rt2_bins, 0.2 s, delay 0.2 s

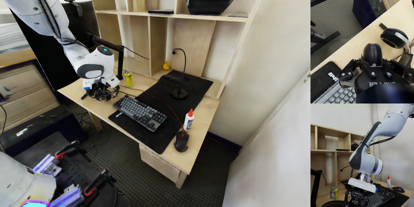R 485 248 72, -3 42 -91, 62 72 31, 55. Camera 161 -418 555, 62 45 -65, 58 -81 -1

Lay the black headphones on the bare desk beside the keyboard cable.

0 128 128 123 128 128 128 211
